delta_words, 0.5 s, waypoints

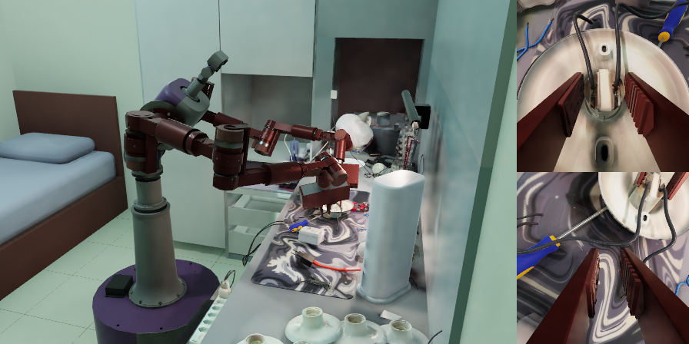R 238 681 1460, 13 83 54, 97 -21 9, 17. L 292 697 1573, -15 70 -69, -98 0 21, 34. Base. Camera 754, 0 34 94, 100 0 0

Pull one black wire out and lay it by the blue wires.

R up 8 tipaway 0 close 1 L right 2 down 1 away 3 tipaway 0 close 34 B500500500
